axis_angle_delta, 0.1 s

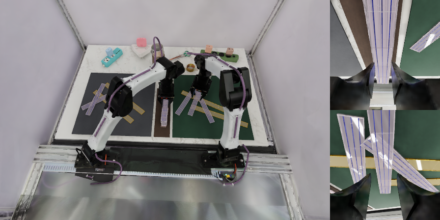R 356 -207 33, 1 0 -100, -40 -92 -1, 44. L 285 -27 64, -2 2 -100, -8 -100 -2, 27. Camera -199 -35 866, 49 1 -87, 1 -100 -1

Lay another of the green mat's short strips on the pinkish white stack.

right position: 0.0 0.0 -1.3; rotation: -0.25 0.97 0.00 1.5; gripper: 4.5
left position: 0.0 0.0 -0.3; rotation: -0.11 -0.69 0.71 0.7; gripper: 1.7
